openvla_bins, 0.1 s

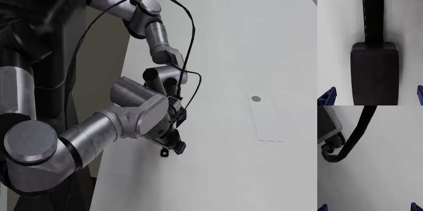R 24 122 937, 25 41 88, 84 36 -40, 77. L 28 77 1188, 0 63 77, -100 -4 3, 78. Camera 884, 0 -76 -65

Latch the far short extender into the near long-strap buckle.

128 128 128 128 128 128 193 128 117 118 128 128 128 192
